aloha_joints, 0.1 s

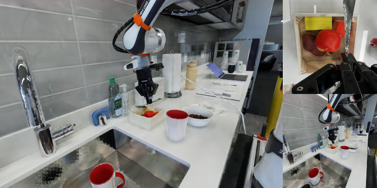R joints 7 14 -11 -125 1 127 -100, 499 -41 120, -21 -1 -98, -98 -7 21, 7. Camera 100 446 372, 64 -70 -32, -74 -67 -4
[0.119, 0.239, -0.194, -2.181, 0.024, 2.210, -1.738, 0.08]

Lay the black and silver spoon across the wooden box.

[0.116, 0.284, -0.190, -2.190, 0.033, 2.265, -1.749, 0.00]
